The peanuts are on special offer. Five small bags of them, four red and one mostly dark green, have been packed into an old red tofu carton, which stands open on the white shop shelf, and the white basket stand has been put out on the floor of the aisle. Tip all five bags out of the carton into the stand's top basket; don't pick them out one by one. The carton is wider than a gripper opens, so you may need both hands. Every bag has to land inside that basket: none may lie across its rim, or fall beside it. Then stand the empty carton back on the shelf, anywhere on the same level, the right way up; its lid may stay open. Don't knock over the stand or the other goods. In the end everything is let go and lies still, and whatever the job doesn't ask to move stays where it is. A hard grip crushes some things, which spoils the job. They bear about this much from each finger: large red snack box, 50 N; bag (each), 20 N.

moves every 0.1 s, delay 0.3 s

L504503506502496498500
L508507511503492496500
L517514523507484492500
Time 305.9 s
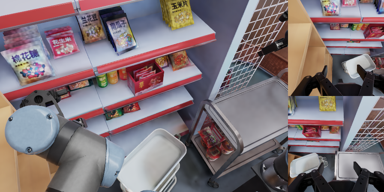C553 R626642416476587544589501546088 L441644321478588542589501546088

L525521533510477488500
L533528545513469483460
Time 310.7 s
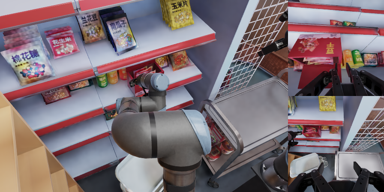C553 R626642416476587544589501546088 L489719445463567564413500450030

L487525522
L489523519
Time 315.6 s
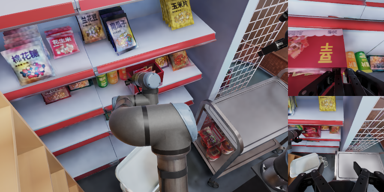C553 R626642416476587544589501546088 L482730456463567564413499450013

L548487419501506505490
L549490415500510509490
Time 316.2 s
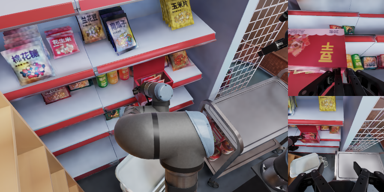C553 R626642416476587544589501546088 L496724434463566565411496454013

L520502467498532532490
L518503471498532533490
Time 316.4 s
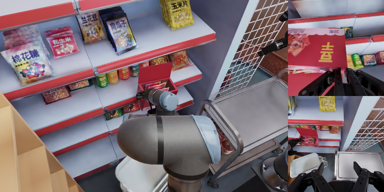C553 R626642416476587544589501546088 L500724425464564568408488462013

L518505473498533533490
L517506473499533533490
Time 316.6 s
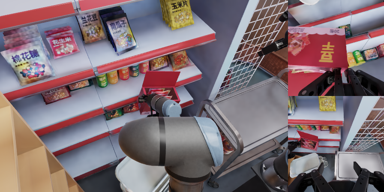C553 R626642416476587544589501546088 L503724420465560572406476474013

L517507474500533534490
L516507475502533534490
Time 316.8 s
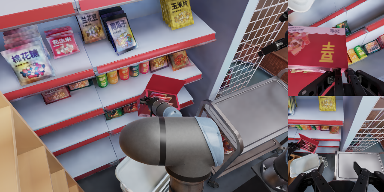C553 R626642416476587544589501546088 L505724417467556576408463487013

L516508476504533533490
L516508476506533533490
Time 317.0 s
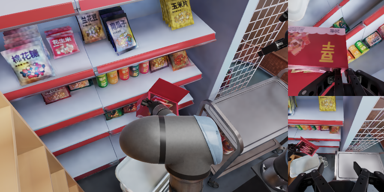C553 R626642416476587544589501546088 L507725413470553580413451500013

L516509477508533532490
L515509477510533532490
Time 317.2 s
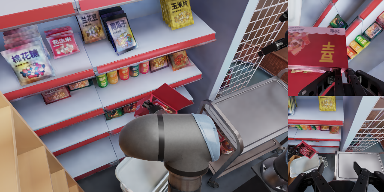C553 R626642416476587544589501546088 L509726410475549584421439511013

L515509478512534531490
L515509478513534531490
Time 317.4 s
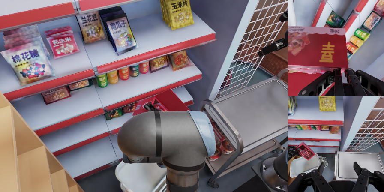C553 R626642416476587544589501546088 L511727408480544588433429521013

L515509478514534530490
L515510478515534530490
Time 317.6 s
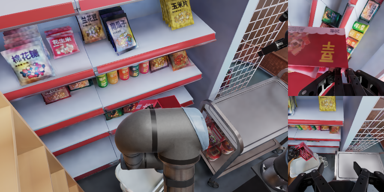C553 R626642416476587544589501546088 L513728405487539591446420526013

L515510478515534529490
L515511478516534529490
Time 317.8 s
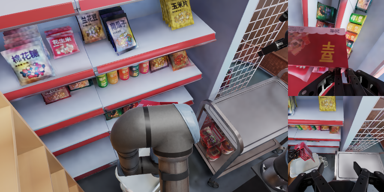C553 R626642416476587544589501546088 L514729403496533594460413529013

L515511478515534529490
L515511478515533528490
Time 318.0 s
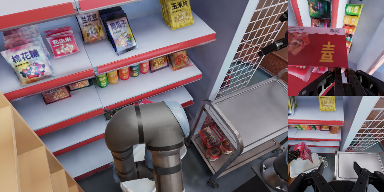C553 R626642416476587544589501546088 L516731400506528596476407529013

L513509481513529524490
L511508484511524520490
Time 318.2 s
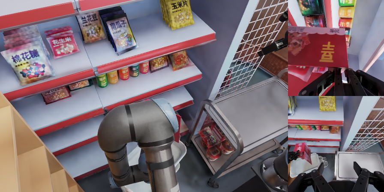C553 R626642416476587544589501546088 L518732398516524596491404525013

L508505489508517514490
L505503493505510509490
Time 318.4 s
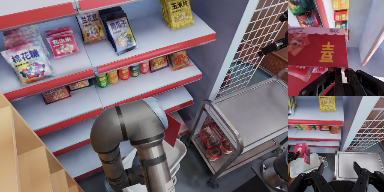C553 R626642416476587544589501546088 L519733396527521594506402520013

L503502496503506505490
L502502498502503502490
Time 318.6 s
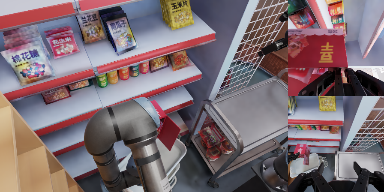C553 R626642416476587544589501546088 L521734394535519592516402514013

L502501499
hold
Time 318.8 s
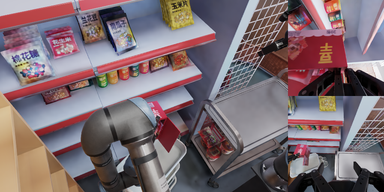C553 R626642416476587544589501546088 L521734393539519590522403511013

hold
hold
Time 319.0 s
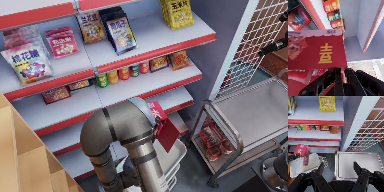C553 R626642416476587544589501546088 L521735392540518590523403510013

hold
hold
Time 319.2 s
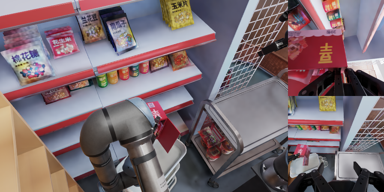C553 R626642416476587544589501546088 L521735392540518590523403509013

hold
hold
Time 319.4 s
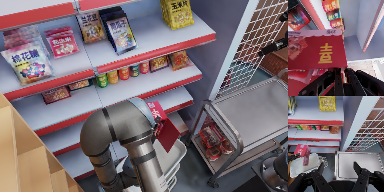C553 R626642416476587544589501546088 L522735392541518590523403509013

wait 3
L505501496502501504490
L510501492504503508490
L522503484509506518490
L533504477513509525490
L544506470518512533490
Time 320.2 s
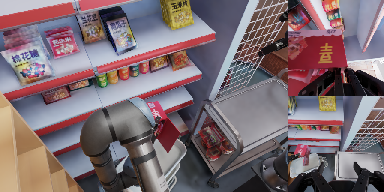C553 R626642416476587544589501546088 L522735392541518590524403509013

L551507464521514539490
L554508461523515543490
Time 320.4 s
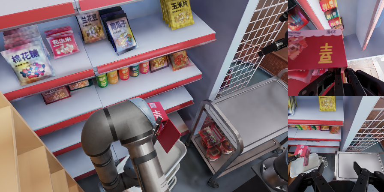C553 R626642416476587544589501546088 L524735391541518589529405505013

L554510459525515545490
L549512459526515546490
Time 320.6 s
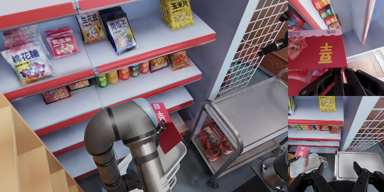C553 R626642416476587544589501546088 L529736387543517589541409498013

L545514460527516546490
L539517461528516546490
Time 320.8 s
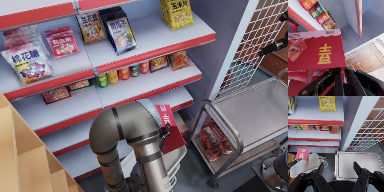C553 R626642416476587544589501546088 L536736383546517587556418487013

L535519461528516546490
L530519462531515543490
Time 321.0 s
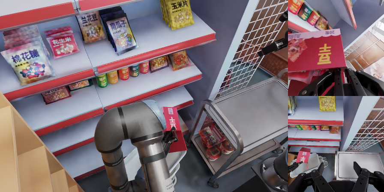C553 R626642416476587544589501546088 L542738378548517586569433475013

L528518462533514540490
L520512467535509527490
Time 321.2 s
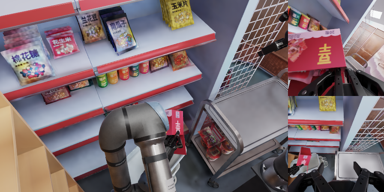C553 R626642416476587544589501546088 L547740374550517585579451463013

L513507473537506515490
L507502480533503504490
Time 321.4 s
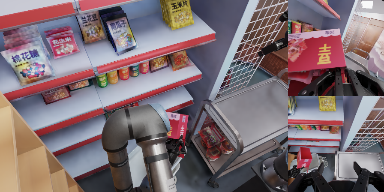C553 R626642416476587544589501546088 L551742369553517583583471453013

L502499485529501498490
L500499489520501496490
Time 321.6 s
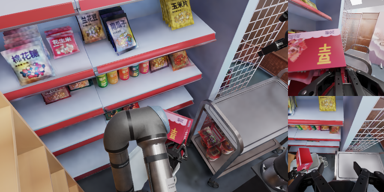C553 R626642416476587544589501546088 L553744365555512583584489446013

L500499493513500497490
L500500496507500498490
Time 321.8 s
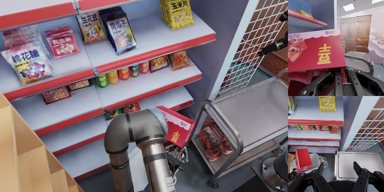C553 R626642416476587544589501546088 L555744363556502583583500444013

L500501498503500499490
hold
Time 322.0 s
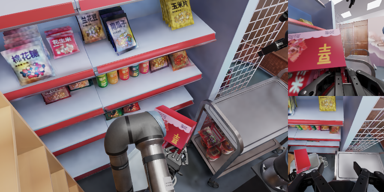C553 R626642416476587544589501546088 L555744362556493583583504444013

hold
hold
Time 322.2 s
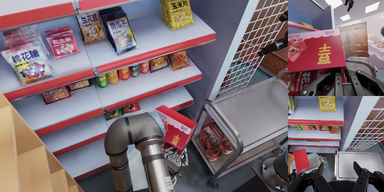C553 R626642416476587544589501546088 L555743361556489582583505444014

hold
hold
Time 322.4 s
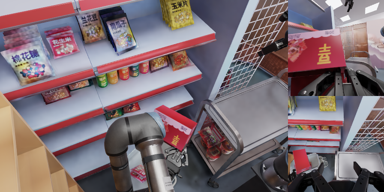C553 R626642416476587544589501546088 L555743361556488582583506444014

hold
hold
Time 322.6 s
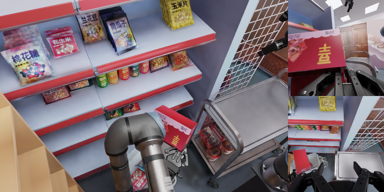C553 R626642416476587544589501546088 L555744361556488582583506444014

hold
L498495502498499496490
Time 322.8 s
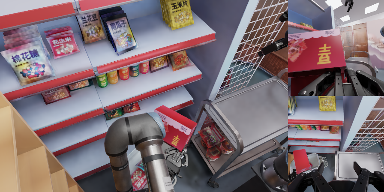C553 R626642416476587544589501546088 L555744361556488582583505444014

L496490505496499491490
L491480510491497482490
L488471515487495474490
L483463520482494465490
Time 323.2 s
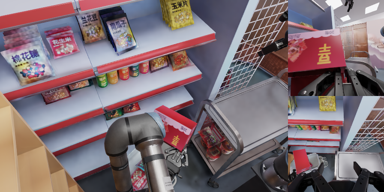C553 R626642416476587544589501546088 L555744361556488582583504444014

L481458523479492459490
L479460525477491454490
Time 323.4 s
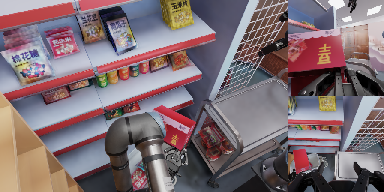C553 R626642416476587544589501546088 L554742362554488583584498445014

L478462526475491451490
L477470527474491450490
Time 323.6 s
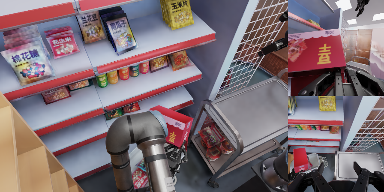C553 R626642416476587544589501546088 L552738364550486585584483448014

L476477527474491449490
L476483528473490448490
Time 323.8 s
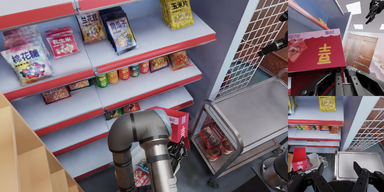C553 R626642416476587544589501546088 L549733367544486588580463454014

L477487528473490448490
L477489529473489447490
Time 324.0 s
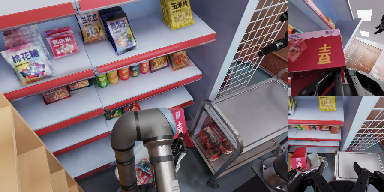C553 R626642416476587544589501546088 L546729370538487592572442462014

L477491529473489448490
L475492530474486448490
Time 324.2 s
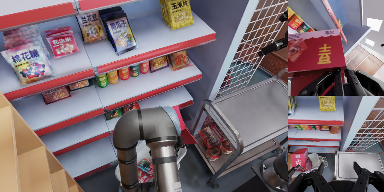C553 R626642416476587544589501546088 L543727374532490594559424472014

L474493531475483449490
L472494533476478450490
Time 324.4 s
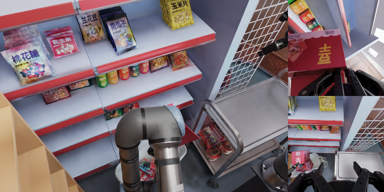C553 R626642416476587544589501546088 L541726377526494596541410484014

L470495535476474452490
L469496536477470454490
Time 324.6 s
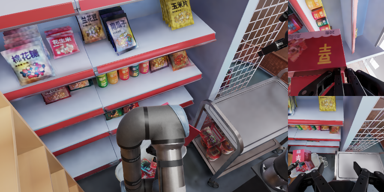C553 R626642416476587544589501546088 L538725381520500598521402496013

L468496537477466457490
L467496539478464459490
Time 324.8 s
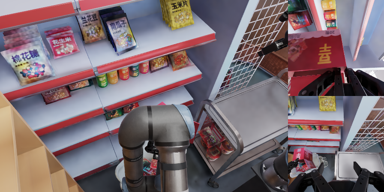C553 R626642416476587544589501546088 L534725385513507599500400507013

L466496539478462460490
L465496540481461460490
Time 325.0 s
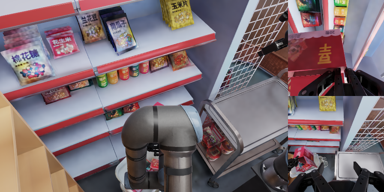C553 R626642416476587544589501546088 L530725389503516599479404516013

L464495541483461459490
L463495543488461458490
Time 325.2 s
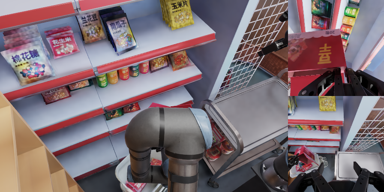C553 R626642416476587544589501546088 L526725394492526596460411521013

L463494544491461457490
L462494546496461456490
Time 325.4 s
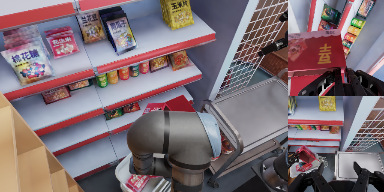C553 R626642416476587544589501546088 L522725399483537591442421521013

L460494547499461456490
L460494549502461456490
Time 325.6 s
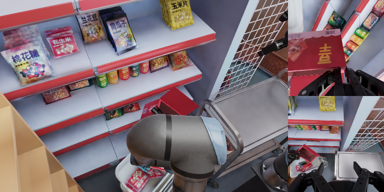C553 R626642416476587544589501546088 L518725404476546585427434515013

L459494550504461457490
L456496560505463460490
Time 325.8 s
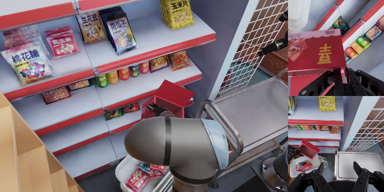C553 R626642416476587544589501546088 L513725409471553580414448503013

L452497570505466463490
L451500578504474472490
